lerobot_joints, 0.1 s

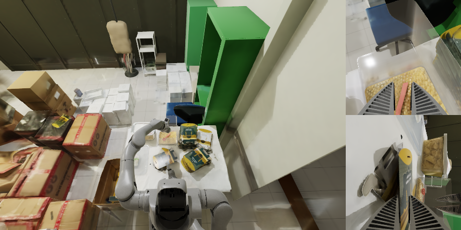R joints -95 3 -29 -109 -110 -8 3, 364 62 41, 86 30 -40, 38 13 91, 18. L joints -41 10 126 -48 -127 37 11, 710 43 100, 40 -17 -90, -39 -92 0, 32. Camera -113 -15 1388, 63 0 -78, -2 -100 -2
{"right_j1.pos": -95.0, "right_j2.pos": 2.8, "right_j3.pos": -28.9, "right_j4.pos": -108.5, "right_j5.pos": -110.3, "right_j6.pos": -8.4, "right_j7.pos": 3.1, "right_grip.pos": 15, "left_j1.pos": -40.6, "left_j2.pos": 9.9, "left_j3.pos": 126.1, "left_j4.pos": -48.3, "left_j5.pos": -126.7, "left_j6.pos": 37.3, "left_j7.pos": 10.6, "left_grip.pos": 27}

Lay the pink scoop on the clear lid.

{"right_j1.pos": -99.2, "right_j2.pos": -0.1, "right_j3.pos": -28.9, "right_j4.pos": -116.5, "right_j5.pos": -110.7, "right_j6.pos": -6.2, "right_j7.pos": 8.6, "right_grip.pos": 17, "left_j1.pos": -37.0, "left_j2.pos": 7.5, "left_j3.pos": 127.0, "left_j4.pos": -43.5, "left_j5.pos": -125.0, "left_j6.pos": 36.6, "left_j7.pos": 8.0, "left_grip.pos": 27}
